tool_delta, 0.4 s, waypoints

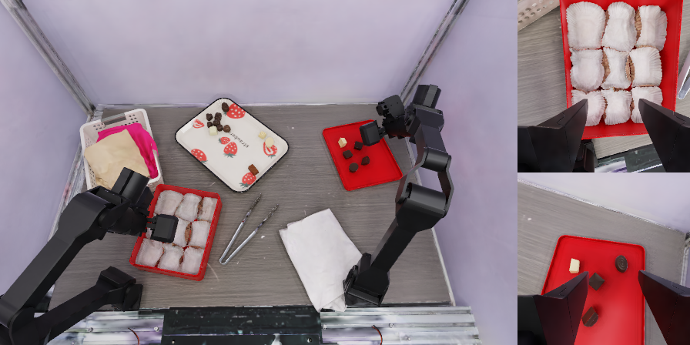R 367 788 593, -20 78 59, 93 -4 37, 50. L -277 770 259, 13 97 20, 98 -9 -19, 51. Camera 920, 0 88 48, 100 0 0

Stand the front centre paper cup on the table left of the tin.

R500500500500500500499 L458499573483474497465
